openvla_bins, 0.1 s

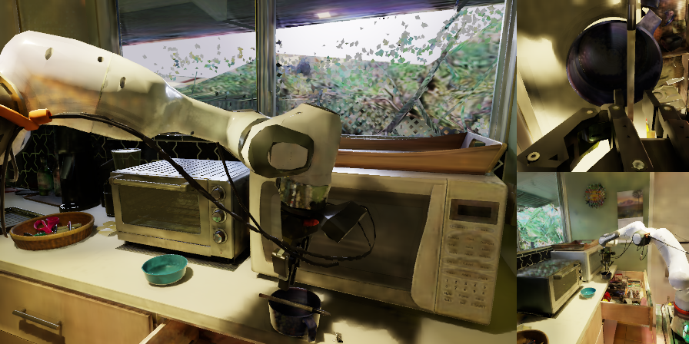R 58 219 655, -14 96 26, -52 15 -84, 24. Camera 438, -1 -98 -19

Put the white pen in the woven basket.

128 128 128 128 128 128 66
